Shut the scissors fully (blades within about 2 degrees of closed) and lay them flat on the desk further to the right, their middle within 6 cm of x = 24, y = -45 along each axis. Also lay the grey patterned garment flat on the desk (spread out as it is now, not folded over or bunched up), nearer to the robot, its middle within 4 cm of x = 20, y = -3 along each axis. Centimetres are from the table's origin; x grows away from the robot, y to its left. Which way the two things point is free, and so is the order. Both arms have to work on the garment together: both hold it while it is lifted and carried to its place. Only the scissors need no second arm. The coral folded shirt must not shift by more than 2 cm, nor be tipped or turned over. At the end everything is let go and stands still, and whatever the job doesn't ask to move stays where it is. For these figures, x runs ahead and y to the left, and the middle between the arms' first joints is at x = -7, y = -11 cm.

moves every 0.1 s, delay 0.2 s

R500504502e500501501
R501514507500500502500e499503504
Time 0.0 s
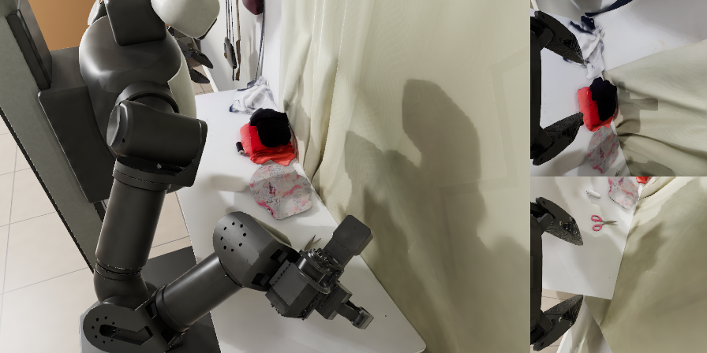C544 R535675348543582537565499424092e437653330 L452674557581559498497501400093e362655486

R500527515500500504500e499506508
R499540524499500504500e497508512
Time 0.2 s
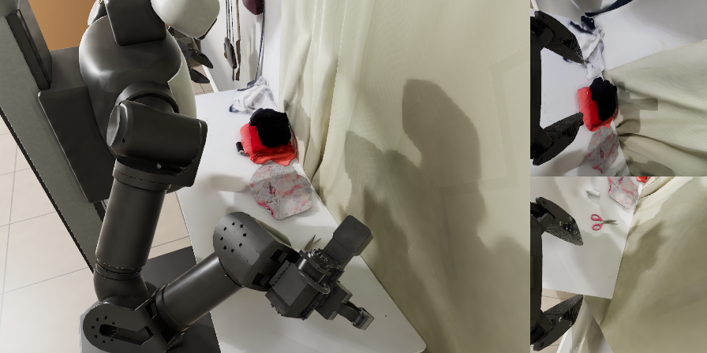C544 R535676348543583536565499424092e437653331 L452674557581559498497501400093e362655486

R496550533499499505500e495510516
R491556542499497507500e496511519
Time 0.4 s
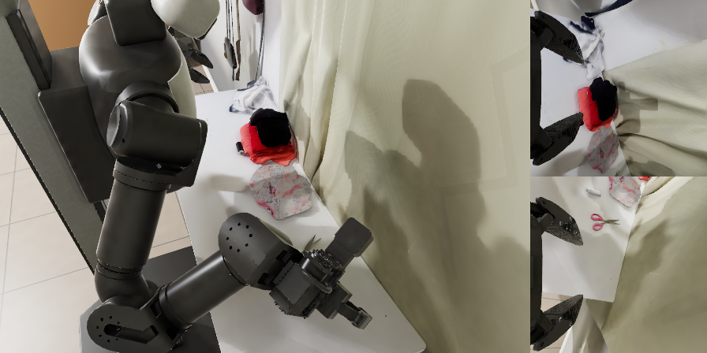C544 R535682351542584535565500424092e437655332 L452674557581559498497501400093e362655486

R487558548498496507500e496512521
R483557556498495506500e495512523
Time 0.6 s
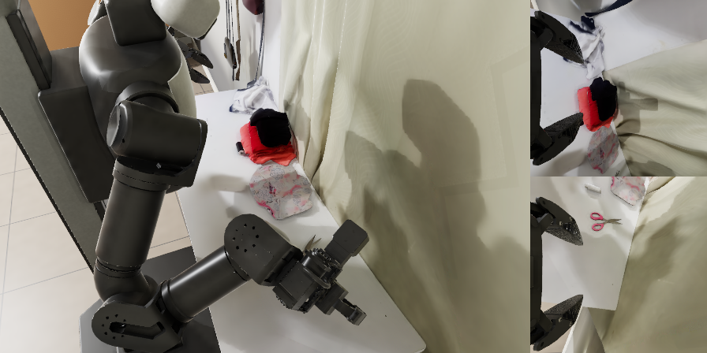C544 R535693357539586534565501424092e436657336 L452674557581559498497501400093e362655486

R479554560497495505500e494511524
R476547562497494504500e494509523
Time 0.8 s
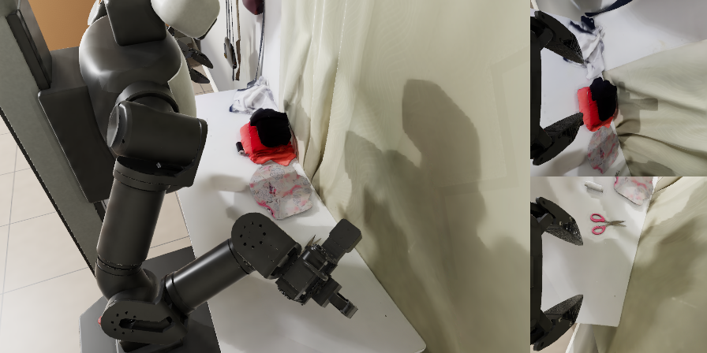C544 R533704366535588533567501426092e435659340 L452674557581559498497501400093e362655486

R474539561498493503500e494508521
R475531555498493502500e494506519
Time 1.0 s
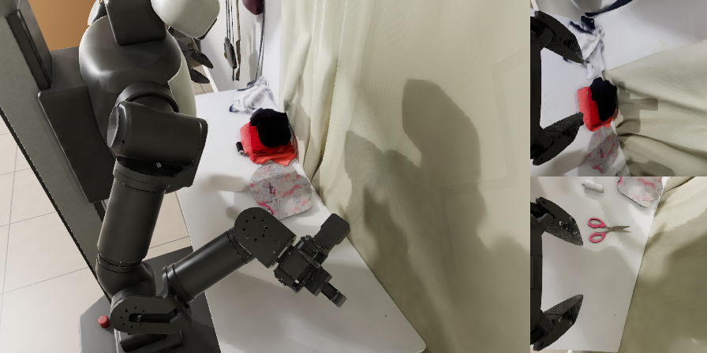C544 R529715378531590531569501428092e434661345 L452674557581559498497501400093e362655486

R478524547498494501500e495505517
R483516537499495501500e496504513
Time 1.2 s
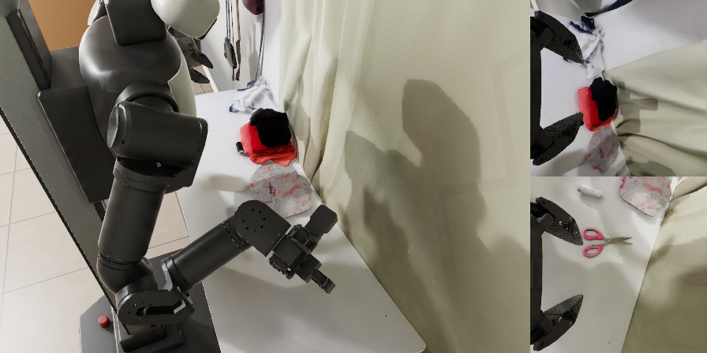C544 R524722389529591531572501431092e432662349 L452674557581559498497501400093e362655486

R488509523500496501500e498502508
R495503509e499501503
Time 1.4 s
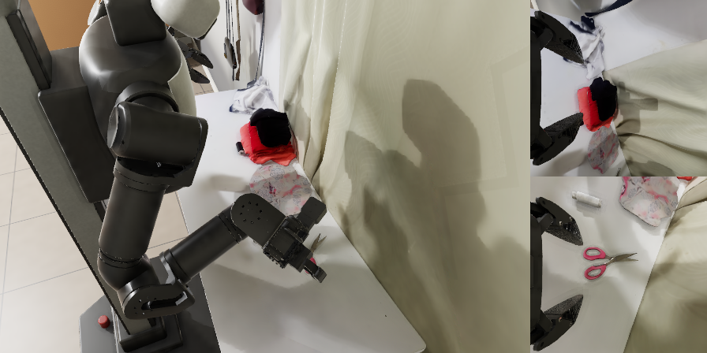C544 R520726398527591531575500434092e431663352 L452674557581559498497501400093e362655486

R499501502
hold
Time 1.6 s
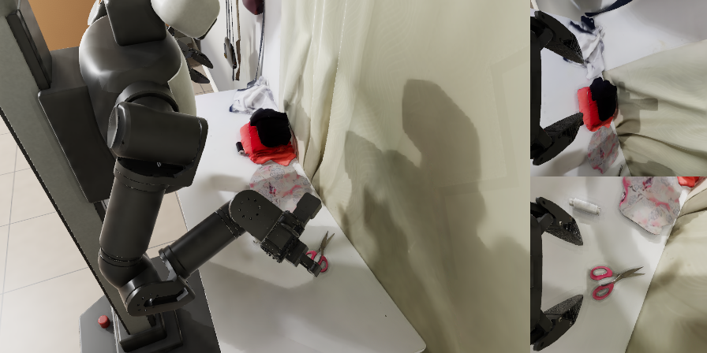C544 R518727401526591531576500435092e431664353 L452674557581559498497501400093e362655486

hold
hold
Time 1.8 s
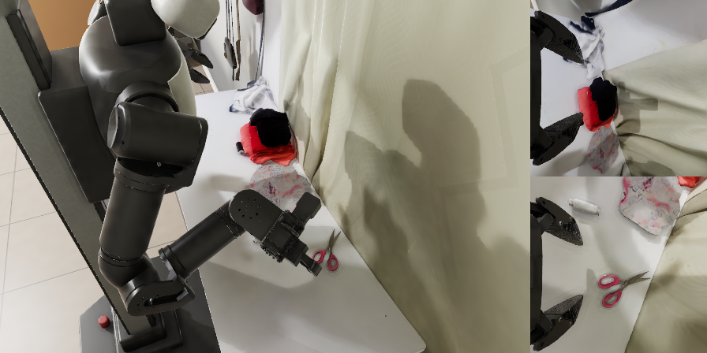C544 R518727401526591531577500436092e431664353 L452674557581559498497501400093e362655486

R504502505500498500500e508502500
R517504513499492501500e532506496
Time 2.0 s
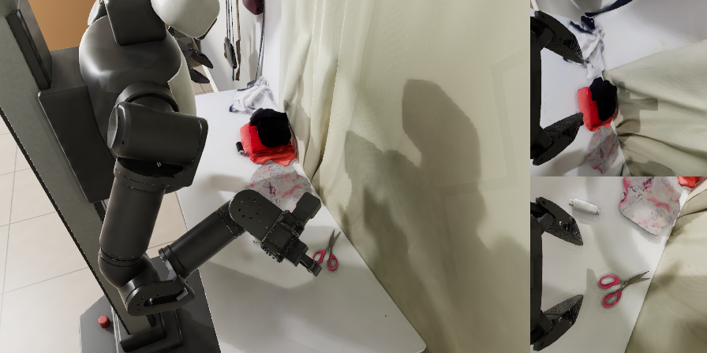C544 R518727402526591531577500436092e431664353 L452674557581559498497501400093e362655486

R533504517497486503500e560507492
R546501509494485503500e576502491
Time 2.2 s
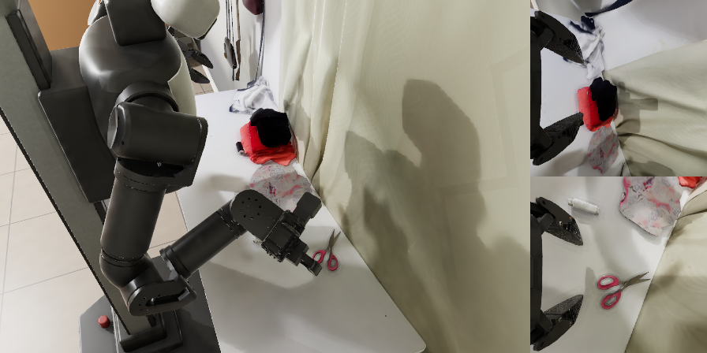C544 R519728403524592532578501438092e434664353 L452674557581559498497501400093e362655486

R548496498493488502500e571495491
R536495493494494500500e548493494
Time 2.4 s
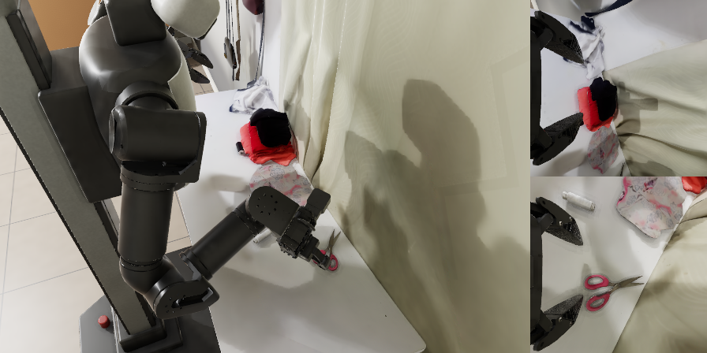C544 R526729406518593532584502446092e446665351 L452674557581559498497501400093e362655486

R518497495497498500500e522496498
R503499500
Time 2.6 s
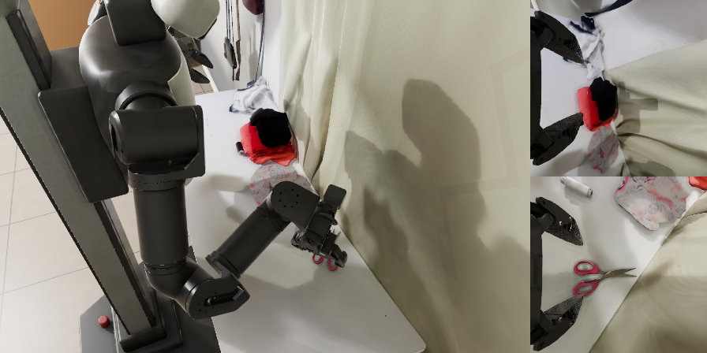C544 R535729405515595529588501453092e458664350 L452674557581559498497501400093e362655486

hold
hold
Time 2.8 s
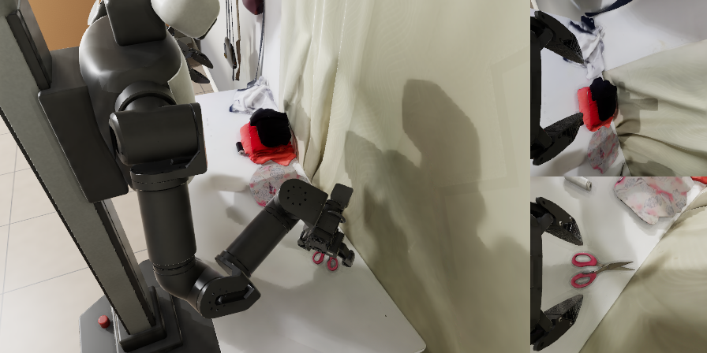C544 R537728405514595528588500453092e462664349 L452674557581559498497501400093e362655486

hold
hold
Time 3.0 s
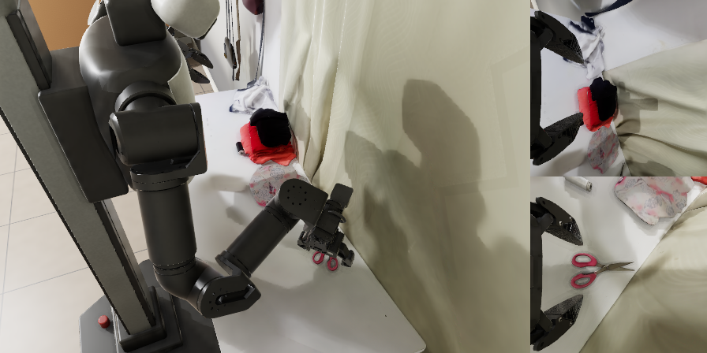C544 R537728405514595527589500454092e462664349 L452674557581559498497501400093e362655486

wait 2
R500502500
R500503499
R500503499
R500504499500501500500
R500504500e493504508
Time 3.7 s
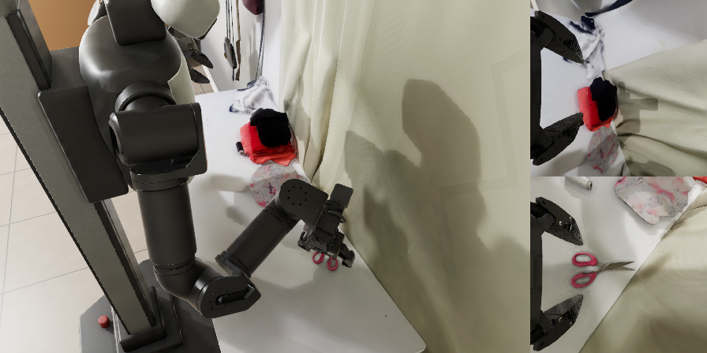C544 R537729404514595527589500454092e462664349 L452674557581559498497501400093e362655486

R500504500e492504509
R499504500
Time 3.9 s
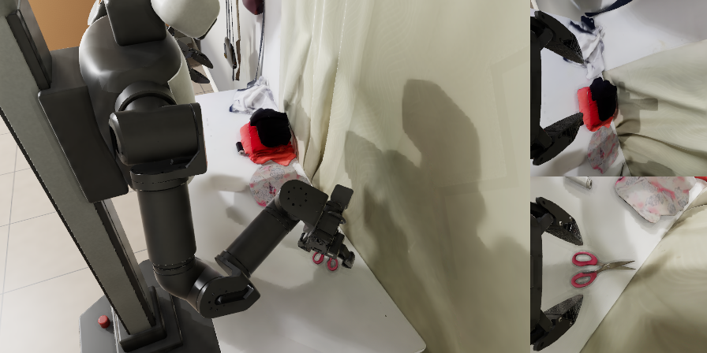C544 R537729404515595527588500453092e462664350 L452674557581559498497501400093e362655486

R500503499
R500503499
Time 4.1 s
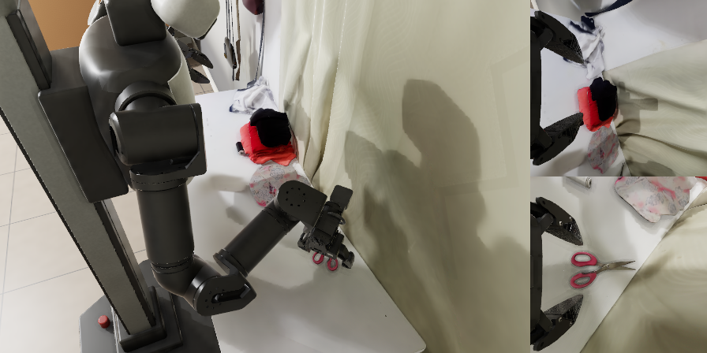C544 R537730405514595527588500453092e461665351 L452674557581559498497501400093e362655486

R500504499499501499500
R500504500
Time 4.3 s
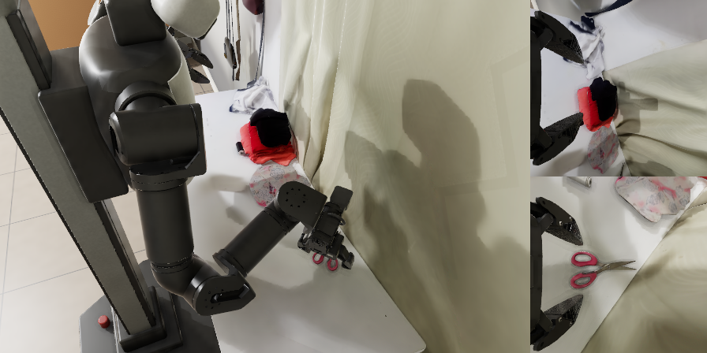C544 R537730404514595527588500453092e460665352 L452674557581559498497501400093e362655486

R499503501
R499503500
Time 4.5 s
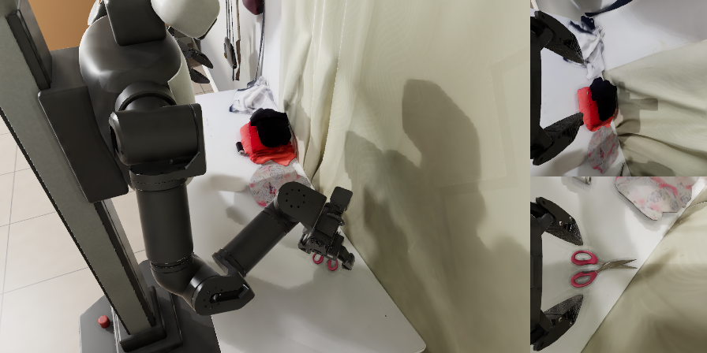C544 R538731404515595526588499453092e460665352 L452674557581559498497501400093e362655486

R499504500
R499504500
